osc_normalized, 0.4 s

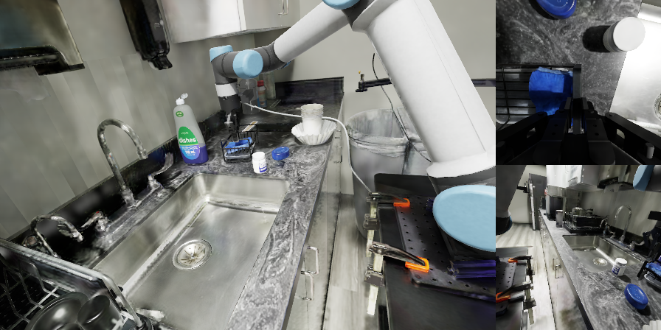R 665 -237 263, 0 0 -100, -16 99 0, 11. Camera 284 524 574, 37 -81 -46, -93 -35 -15

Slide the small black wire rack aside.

[-0.002, 0.001, -0.007, 0.001, 0.004, 0.000, -0.19]
